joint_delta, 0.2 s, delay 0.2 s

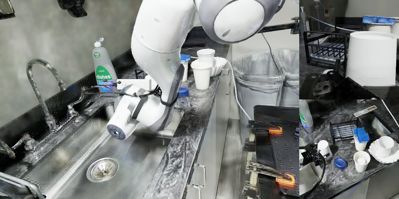R joints 30 62 -30 -96 -65 106 -34, 604 -218 57, 0 -100 0, -100 0 1, 87. Camera 265 538 428, 39 -79 -47, -92 -37 -15

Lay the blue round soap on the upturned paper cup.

R492352489445566511486501
